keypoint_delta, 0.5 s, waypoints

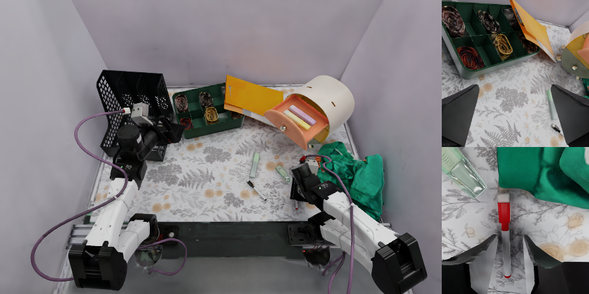R 290 937 343, 9 86 50, 99 -1 -16, 32. L -187 697 505, 39 18 90, 83 -49 -26, 90. Camera 955, -2 86 52, 100 2 0

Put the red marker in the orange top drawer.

R498501502498498501489500504 L500500500504497499496502501
